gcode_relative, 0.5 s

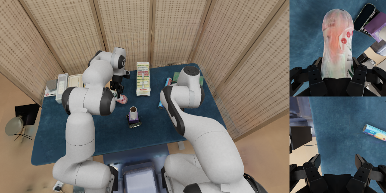R 340 -240 295, -1 0 -100, 100 1 -1, 68. L 521 153 159, -62 17 -77, -64 -67 37, 55. Camera -90 -18 1133, 52 -3 -85, -5 -100 1

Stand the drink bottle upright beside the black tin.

T1 G91 G1 X0.0 Y0.0 Z0.0 A0.0 B0.0 C0.0 S67.9
T2 G91 G1 X-59.2 Y13.8 Z-9.5 A14.8 B6.2 C13.2 S15.4
